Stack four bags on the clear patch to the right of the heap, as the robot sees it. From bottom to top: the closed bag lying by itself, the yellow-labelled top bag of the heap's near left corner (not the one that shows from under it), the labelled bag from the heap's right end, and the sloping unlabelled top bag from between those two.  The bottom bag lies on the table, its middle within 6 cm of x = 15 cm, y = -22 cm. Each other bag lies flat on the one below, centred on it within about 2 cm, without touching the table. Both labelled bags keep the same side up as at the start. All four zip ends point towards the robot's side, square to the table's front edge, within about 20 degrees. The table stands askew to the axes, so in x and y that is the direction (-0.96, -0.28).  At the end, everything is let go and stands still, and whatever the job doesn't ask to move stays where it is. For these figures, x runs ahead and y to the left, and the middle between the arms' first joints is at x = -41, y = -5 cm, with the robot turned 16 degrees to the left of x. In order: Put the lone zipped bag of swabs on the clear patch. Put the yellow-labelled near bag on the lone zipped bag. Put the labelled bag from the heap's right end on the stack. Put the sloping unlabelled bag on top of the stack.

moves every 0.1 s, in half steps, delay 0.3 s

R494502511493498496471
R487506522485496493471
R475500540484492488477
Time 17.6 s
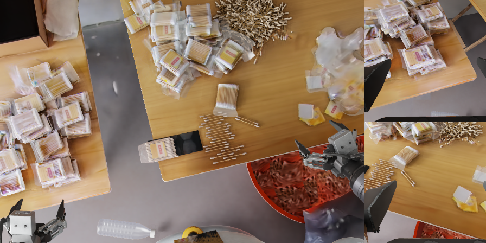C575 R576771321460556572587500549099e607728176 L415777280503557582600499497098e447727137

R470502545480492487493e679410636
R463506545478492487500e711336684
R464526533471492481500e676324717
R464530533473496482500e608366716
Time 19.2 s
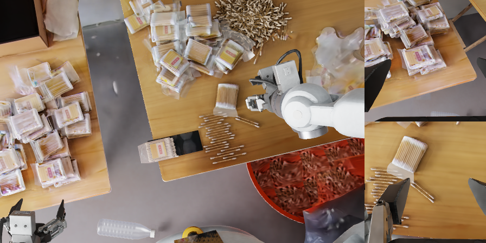C575 R548785347488591539596501527070e627665294 L415777280503557582600499497098e447727137

R449528507504532501500
R456524503504526501500e446550539
R467522503502524498500e457552529
R478514499502514500500
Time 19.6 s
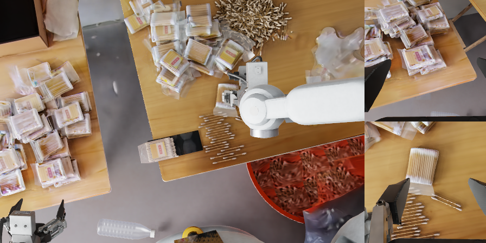C575 R537791350499591541600501501070e610669310 L415777280503557582600499497098e447727137

R490504500
hold
hold
hold
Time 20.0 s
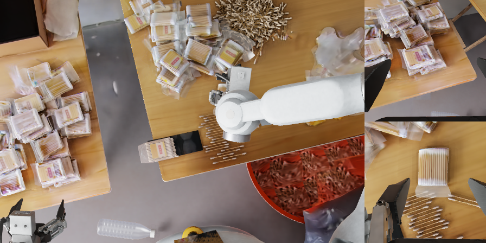C575 R532794350504590543599501488070e602677316 L415777280503557582600499497098e447727137

hold
R499522506
R497544514
R499568522
R502580527e482556508
R507578526e482552506
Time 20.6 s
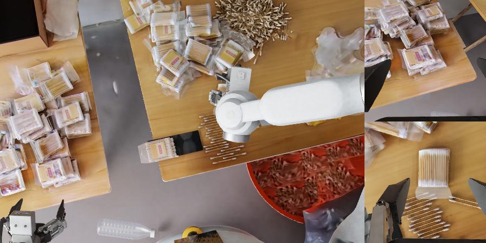C575 R532797351504590543599501488070e601678316 L415777280503557582600499497098e447727137

R504570521
R502548519
R506538511
R503520507
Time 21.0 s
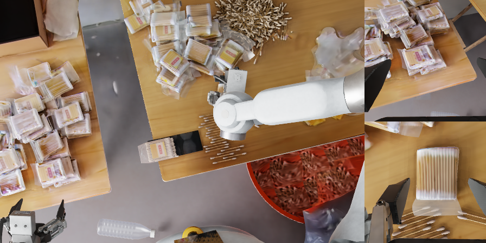C575 R531811355504590543599501487070e598687318 L415777280503557582600499497098e447727137

R502508502
hold
hold
R500504502500498500467
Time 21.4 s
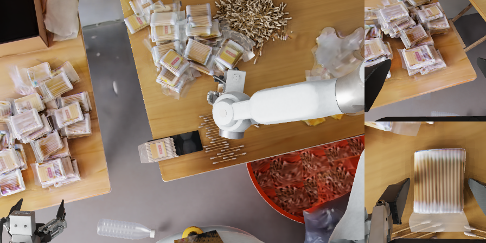C575 R532817357505590543599501487070e596691318 L415777280503557582600499497098e447727137

R500504502500498500467
R500504500498500500476
R500504500498500500485
R500502500500500500485e489488506
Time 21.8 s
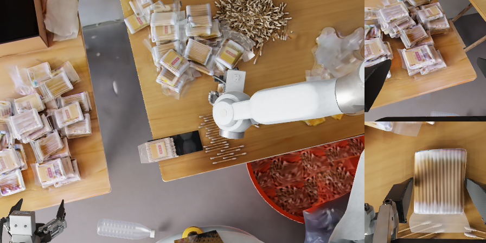C575 R532817357504590543599501488058e595691318 L415777280503557582600499497098e447727137

R500500500500500500485e489488506
R503490497
R504478493
R516464491
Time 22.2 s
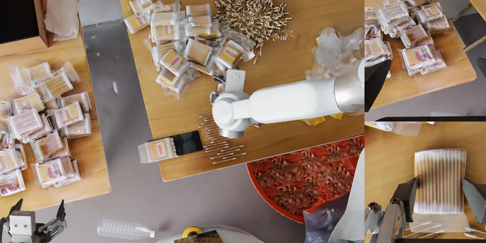C575 R532817357504590543599501487053e595690319 L415777280503557582600499497098e447727137

R529456490
R541452491
R541452491
R524470493
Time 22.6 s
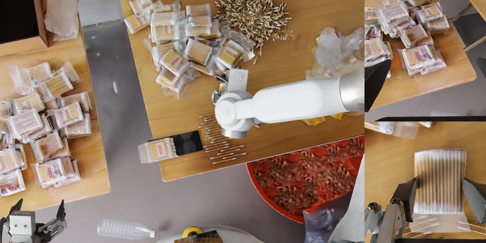C575 R534812356504590543599501488053e597686318 L415777280503557582600499497098e447727137

R507488495
hold
hold
hold
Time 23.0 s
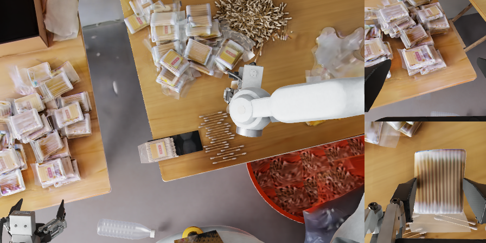C575 R540805355504590542599501487053e605680314 L415777280503557582600499497098e447727137

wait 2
R517500508500494500490
R533500516500490500490
R558502525500482500490
R569502532502474500490
R583506535502472500490
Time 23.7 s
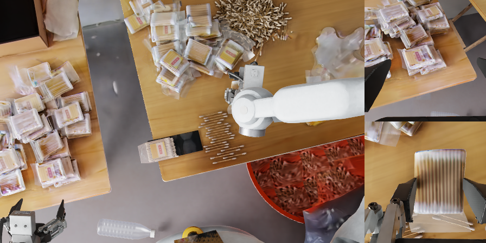C575 R542805356503591542600501491053e607679313 L415777280503557582600499497098e447727137

R579510534500472500490
R565524529500480500490
R550536523500486500490
R528542510500492500490
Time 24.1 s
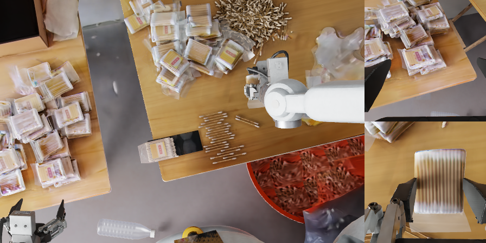C575 R554806361494590543599502511053e618676306 L415777280503557582600499497098e447727137

R520544504
R506534501
R502524502
R500512502
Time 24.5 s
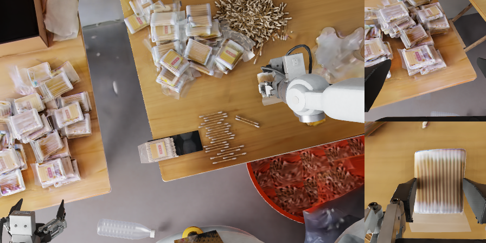C575 R562812365490590542598502520053e621677303 L415777280503557582600499497098e447727137

R500506502
hold
hold
hold
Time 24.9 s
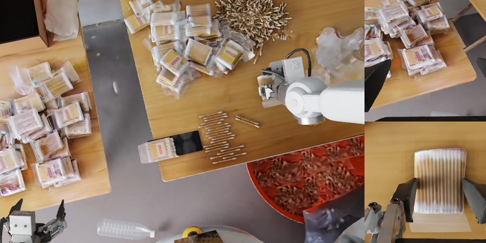C575 R563816365490590542598501520053e620679304 L415777280503557582600499497098e447727137

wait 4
R498498502500500500527
R498498500500500500527
R500496500500500500522
R500496500500500500508
R500476500
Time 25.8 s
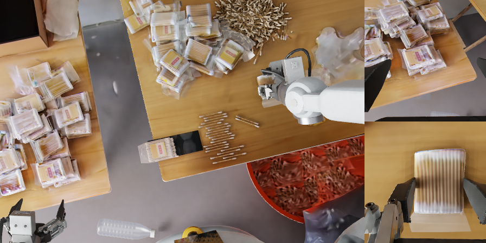C575 R563816365490590542598502520064e620679304 L415777280503557582600499497098e447727137

R500458498
R489428502500490500500
R477410501500480500500
R435408514502466502500
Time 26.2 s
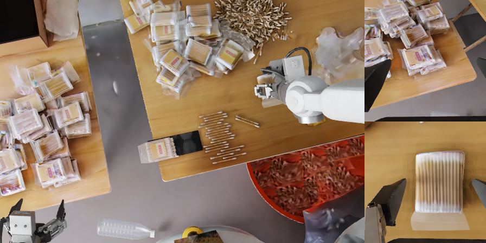C575 R562814366490590542598502520079e621678303 L415777280503557582600499497098e447727137

R400418519501456504500
R378436524501448504500
R376448534501446504500
R374464534501444504500
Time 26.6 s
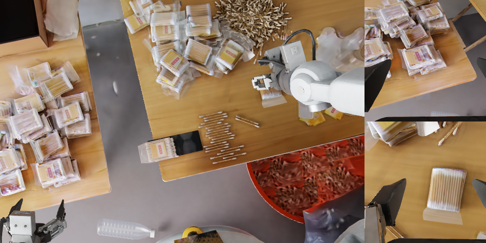C575 R554798367482590539593502538079e623670300 L415777280503557582600499497098e447727137

R373468538503442503500
R373480538502446502500
R375490538500450502500
R392496536500462502500
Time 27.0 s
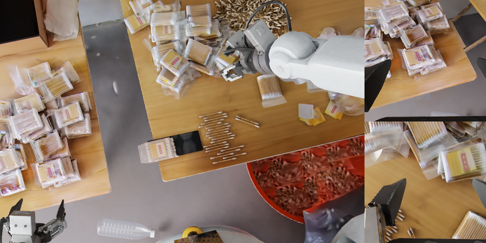C575 R526788372464589528570505572079e610665309 L415777280503557582600499497098e447727137

R409498533500472500500
R430500528502482500500
R444500522502488500500
R473502512
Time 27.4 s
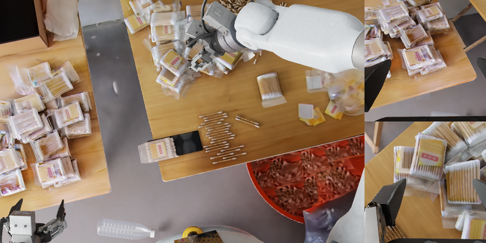C575 R501786377455588514542507590079e591665318 L415777280503557582600499497098e447727137

R492500508
R503500503
hold
hold
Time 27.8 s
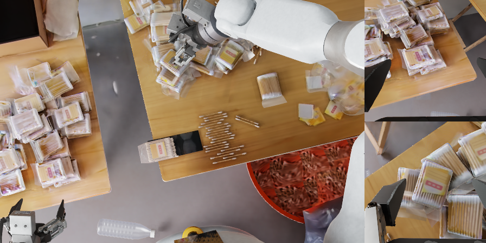C575 R491786380454588511535507594079e581667321 L415777280503557582600499497098e447727137

hold
R498516500496508491495
R494530499493512484495
R486538497489516477495
R490540500486520472500e406506510
R487542503492516480500e412510507
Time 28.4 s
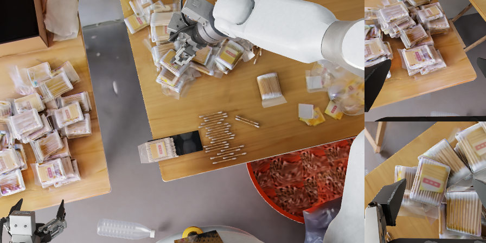C575 R492788380458590511538507592077e578667322 L415777280503557582600499497098e447727137

R494550509497508485500
R507548506498506491500
R500536502
R501516504
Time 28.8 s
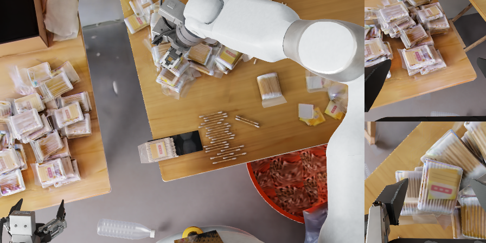C575 R489797379473596507549507587074e564669323 L415777280503557582600499497098e447727137

R499506504e490498500
Re490494498
hold
hold
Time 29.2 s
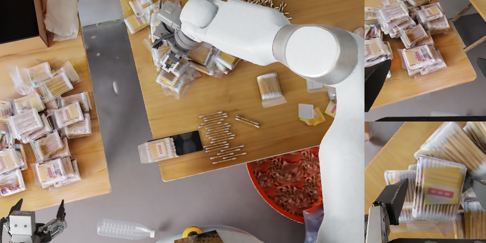C575 R489803379475597507551507586074e560674324 L415777280503557582600499497098e447727137

hold
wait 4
R500498500500498500463
R500496500500500500463
R500498500500500500472
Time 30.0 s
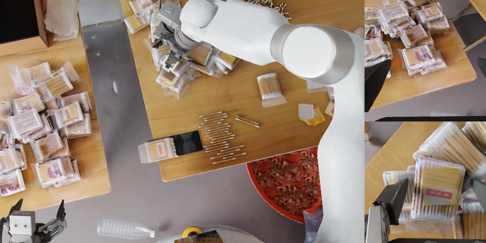C575 R489803380475597507551507586074e559673324 L415777280503557582600499497098e447727137

R500500498500500500484
R500500498500500500484
R500498498500500500484e488488497
R502486498e491476496
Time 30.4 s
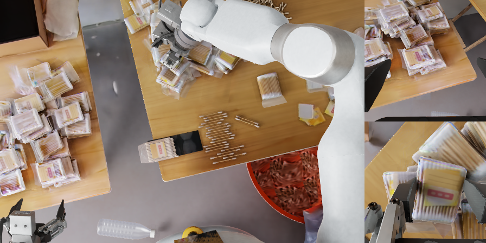C575 R489802380475597507551507586054e559673324 L415777280503557582600499497098e447727137

R506474499
R511456498
R517446496
R524448493
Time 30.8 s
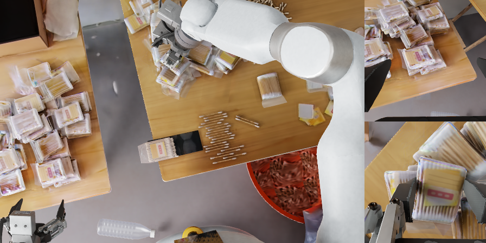C575 R489801380475597507551507586054e559670323 L415777280503557582600499497098e447727137

R529458488
R521480488e506468491
R510494494e493482494
R501502496
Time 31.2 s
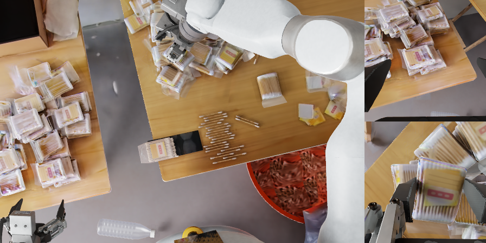C575 R493791380475596508551506586054e562662322 L415777280503557582600499497098e447727137

hold
hold
hold
hold
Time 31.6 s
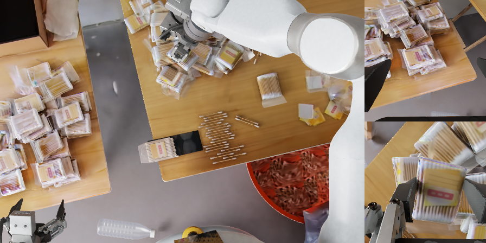C575 R495789379475597507551507586054e563659321 L415777280503557582600499497098e447727137

hold
R521502496500502500490
R541502493500506500490
R576504490501514496490
R593506486501520496490e548468488
R613508480499528494490e555464483
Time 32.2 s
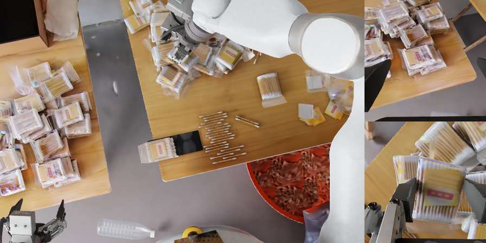C575 R497789378475597507552507585054e565658321 L415777280503557582600499497098e447727137

R630512477500534492490
R634520476498538491490
R631528473498540491490
R622536476498540491490e539492488
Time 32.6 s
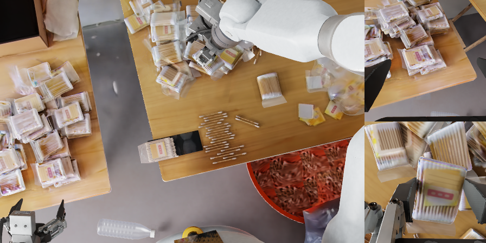C575 R516790376479597512566504575054e575653318 L415777280503557582600499497098e447727137

R616542474498536491490e533500491
R609544481498530491490
R598544483497526495490
R573550485498518498490
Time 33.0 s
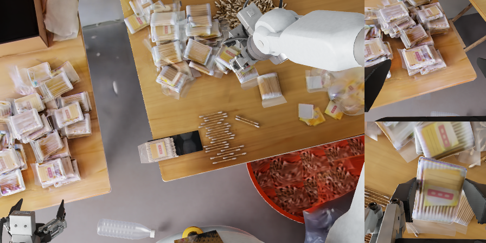C575 R541796372489598516584501554054e586651315 L415777280503557582600499497098e447727137

R556556486499514496490
R533554491498508498490e495532513
R519548498
R510536500
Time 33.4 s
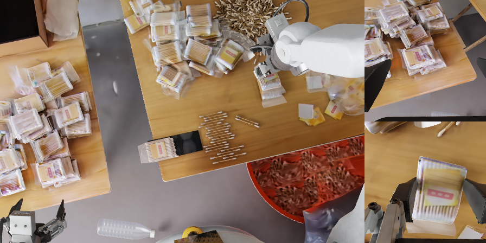C575 R558804369494598516592499540054e592655315 L415777280503557582600499497098e447727137

R504528499
R502514502
R500506502
hold
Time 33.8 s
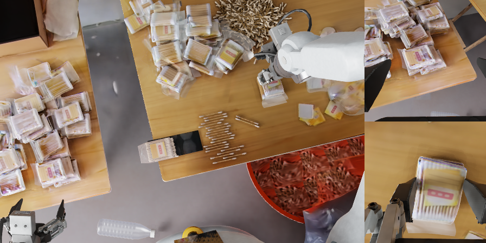C575 R562812368495599516593499537054e591660317 L415777280503557582600499497098e447727137

hold
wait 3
R500500500500502500528
R500498500500502500528
R502498500500500500523
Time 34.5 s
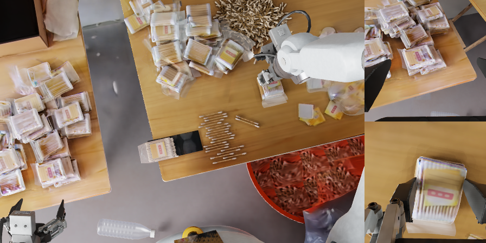C575 R562814368495599516593498538054e591661317 L415777280503557582600499497098e447727137

R502496500500500500508
R500478500
R500460500
R495448503498478498500
